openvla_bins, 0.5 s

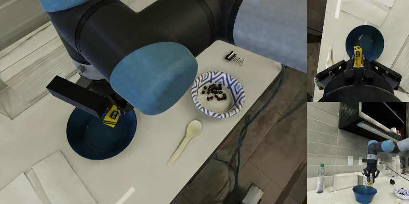R -86 9 466, 0 48 88, -90 -39 21, 25. Camera 548, -2 -45 -89

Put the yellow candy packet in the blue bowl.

109 141 124 128 128 128 73
